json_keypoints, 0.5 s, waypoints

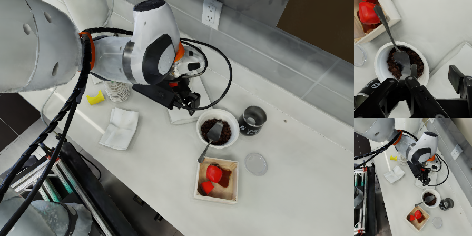R 496 9 175, 6 -31 -95, -14 94 -31, 44. Camera 242 -236 820, 29 33 -90, 75 -66 0
{"arm": {"points": [488.2, 45.7, 288.9, 500.2, -21.6, 185.2, 491.3, 38.9, 164.9]}}

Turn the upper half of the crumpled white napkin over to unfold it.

{"arm": {"points": [316.7, 199.9, 247.5, 350.6, 119.2, 160.7, 331.7, 162.6, 131.0]}}
